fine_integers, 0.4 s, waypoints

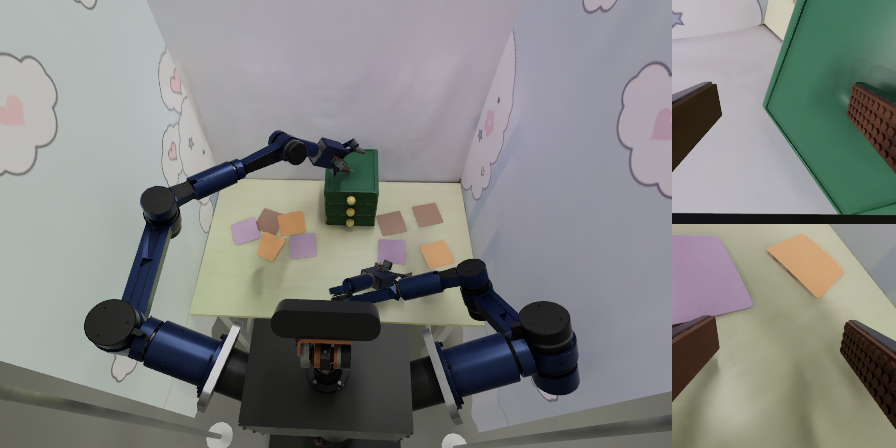R 384 -214 55, 48 -63 -62, -53 -76 36, 75. L 682 -48 282, 37 -67 -65, -32 56 -76, 75. Camera -187 -29 1282, 52 3 -85, 4 -100 -1
38386,-21391,5532,23513,-5238,8940,7469,68152,-4836,28206,-6775,25843,-11982,7540

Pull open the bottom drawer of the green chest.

48765,-13887,4223,24945,-4647,13684,7468,68156,-4828,28190,-6783,25842,-11981,7540
